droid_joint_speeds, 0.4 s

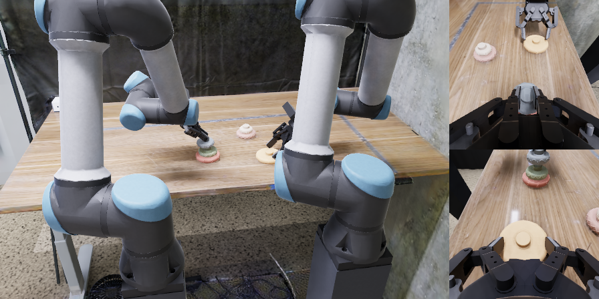R joints -207 -70 130 -125 -51 -126, 449 -156 27, 1 71 -71, 100 0 1, 72. L joints -195 -68 125 -162 -133 69, 485 81 93, -1 -71 -71, -100 0 0, 20. Camera -651 167 713, 85 -12 -51, -15 -99 -1

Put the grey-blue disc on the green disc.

[0.00, 0.00, -0.01, -0.01, 0.01, 0.00, 0.16, -0.01, 0.06, 0.01, -0.08, 0.00, -0.01, 1.00]
